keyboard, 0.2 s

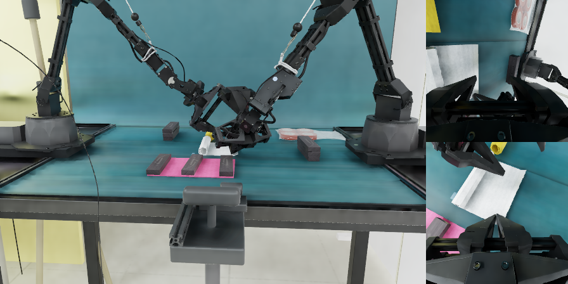R 56 250 939, -28 69 67, 92 0 38, 0. L 51 189 1025, 79 60 8, 60 -80 6, 67. Camera 265, 0 23 97, 100 0 0

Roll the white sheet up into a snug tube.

L> a29 f3
